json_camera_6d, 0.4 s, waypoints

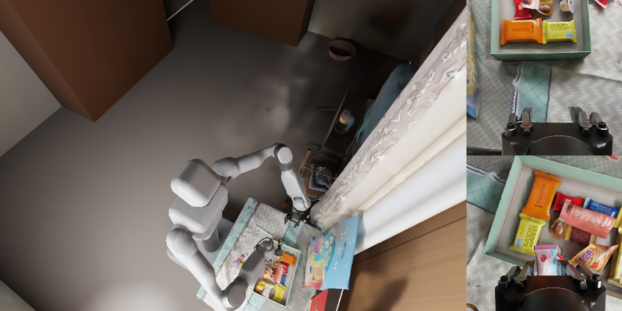R 235 663 1655, 16 46 87, -8 89 -46, 34. L 388 483 1742, -10 67 73, -92 -35 20, 56. Camera 1858, 0 -54 -84
{"right": {"position": [0.235, 0.663, 1.655], "rotation": [0.983, -0.008, -0.182, -0.077, 0.886, -0.458], "gripper": 0.034}, "left": {"position": [0.388, 0.483, 1.742], "rotation": [-0.387, 0.653, -0.651, -0.917, -0.346, 0.199], "gripper": 0.056}}

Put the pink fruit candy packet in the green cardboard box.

{"right": {"position": [0.307, 0.685, 1.685], "rotation": [0.966, -0.037, -0.256, -0.080, 0.899, -0.431], "gripper": 0.032}, "left": {"position": [0.388, 0.483, 1.741], "rotation": [-0.387, 0.653, -0.651, -0.917, -0.346, 0.198], "gripper": 0.057}}
